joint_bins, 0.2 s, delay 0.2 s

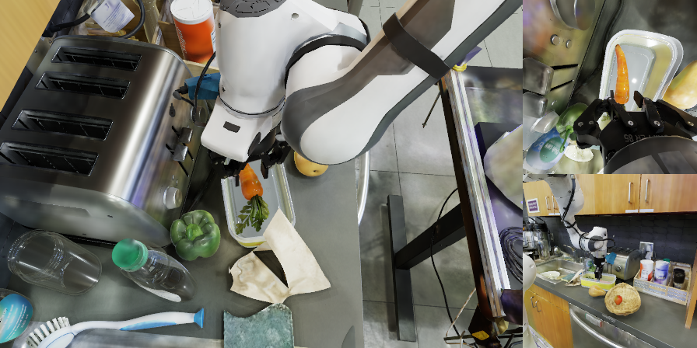R joints 11 16 -3 -132 10 151 -114, 531 86 50, 4 9 -100, -92 -39 -7, 50. Camera 485 368 609, 4 -46 -89, -100 -8 0

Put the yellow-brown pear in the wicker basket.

116 105 127 113 153 115 97 212
